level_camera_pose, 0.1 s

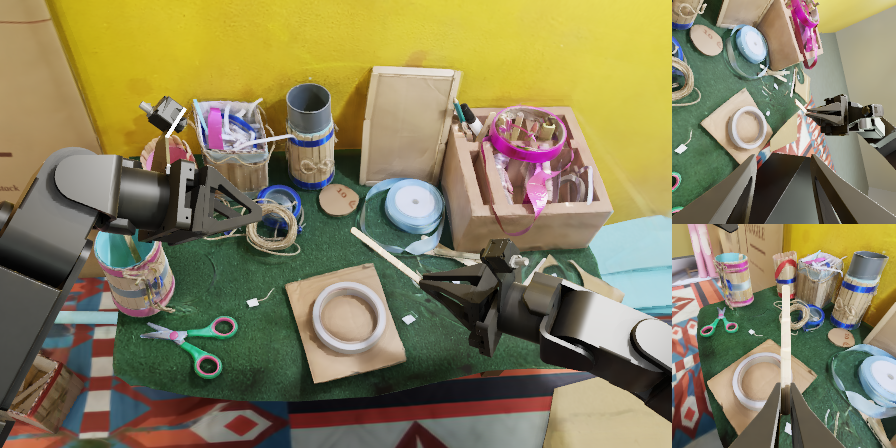R 147 603 308, -82 35 46, 49 -1 87, 7. L -70 516 337, 83 52 20, 56 -78 -29, 41. Camera 738, 5 84 54, 100 -6 0
R537651327418535546549499587007 L483629334583552520556422471041

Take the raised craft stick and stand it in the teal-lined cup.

R530644326417526549551500586000 L490629334590541515544414475042
